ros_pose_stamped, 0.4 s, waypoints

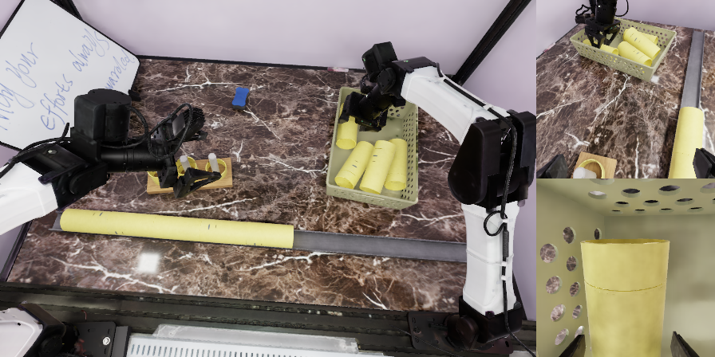R 512 -246 48, 23 19 -95, -21 -95 -24, 60. L 309 103 219, 27 -84 -47, -95 -31 1, 90. Camera 0 5 724, 45 -3 -89, -2 -100 2
right_pose: {position: {x: 0.5122, y: -0.2464, z: 0.0476}, orientation: {x: -0.981, y: 0.121, z: -0.102, w: 0.111}}
right_gripper: {position: 0.0602}
left_pose: {position: {x: 0.3093, y: 0.1031, z: 0.2194}, orientation: {x: 0.696, y: -0.501, z: 0.414, w: 0.306}}
left_gripper: {position: 0.0902}

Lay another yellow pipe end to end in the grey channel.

right_pose: {position: {x: 0.5078, y: -0.2449, z: 0.0343}, orientation: {x: -0.984, y: 0.111, z: -0.094, w: 0.107}}
right_gripper: {position: 0.0599}
left_pose: {position: {x: 0.3091, y: 0.1030, z: 0.2195}, orientation: {x: 0.697, y: -0.500, z: 0.413, w: 0.305}}
left_gripper: {position: 0.0907}
